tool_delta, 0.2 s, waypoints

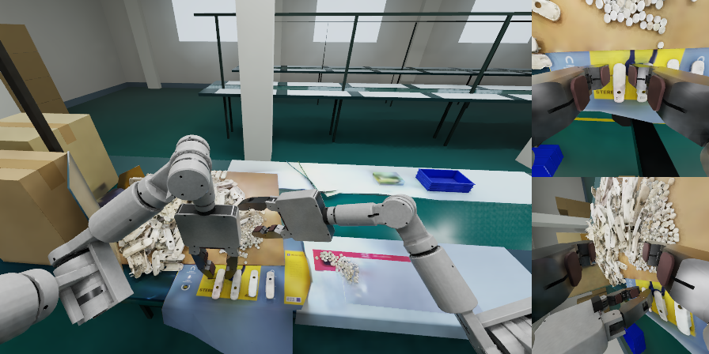R -56 542 552, -78 46 43, 40 89 -24, 101. L -145 647 415, 0 100 4, 100 0 -8, 44. Base. Camera 662, 0 55 83, 100 0 0

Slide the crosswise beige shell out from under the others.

R499500500500500500501 L499500500500500500506 B500500499
